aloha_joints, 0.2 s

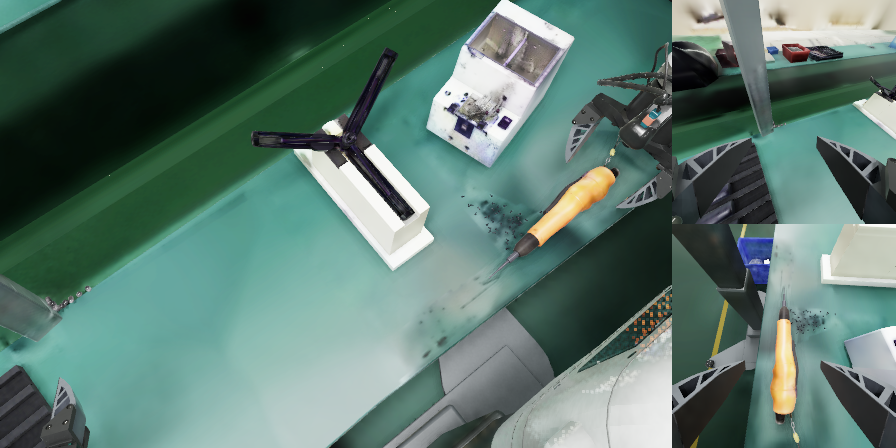R joints 36 31 -60 -113 -2 -5 73, 195 -326 97, -2 46 -89, 100 5 1, 89. L joints 104 -74 -141 -112 14 37 -81, 359 409 220, 75 -33 -57, -37 -93 4, 90. Camera 107 203 860, 31 -24 -92, -61 -79 0
[1.818, -1.284, -2.454, -1.953, 0.240, 0.649, -1.422, 1.00, 0.633, 0.541, -1.055, -1.968, -0.037, -0.092, 1.273, 1.00]

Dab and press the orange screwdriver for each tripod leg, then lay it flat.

[1.818, -1.284, -2.454, -1.953, 0.240, 0.649, -1.422, 1.00, 0.642, 0.543, -1.067, -1.970, -0.055, -0.097, 1.283, 1.00]
